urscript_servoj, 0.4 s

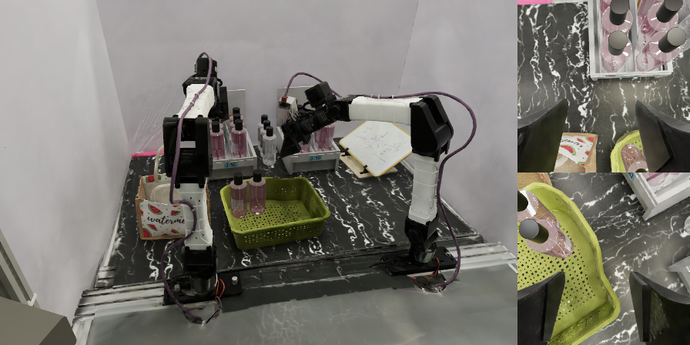R joints 35 98 85 -24 -23 -15, 355 13 213, 38 73 -56, 89 -46 -1, 70. L joints -9 90 94 -38 -8 -5, 435 252 295, 83 0 -56, 0 -100 0, 70. Camera -653 264 776, 83 -14 -54, -16 -99 0
servoj([0.6083, 1.7108, 1.4819, -0.4221, -0.3989, -0.2680]) # right
rq_move(56) # right
servoj([-0.1630, 1.5713, 1.6348, -0.6694, -0.1330, -0.0798]) # left
rq_move(56) # left

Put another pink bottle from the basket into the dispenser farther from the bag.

servoj([0.6905, 1.8323, 1.7073, -0.5990, -0.5454, -0.4201]) # right
